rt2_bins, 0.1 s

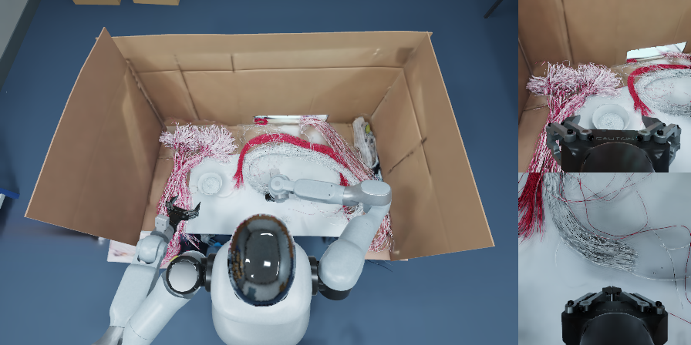R 356 -51 44, 6 4 -100, 15 -99 -3, 3. L 305 319 229, 79 -22 -56, -28 -96 -1, 101. Camera -17 3 1393, 36 1 -93, 3 -100 0

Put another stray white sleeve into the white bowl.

0 134 149 133 134 118 136 255 128 128 128 128 128 128 0
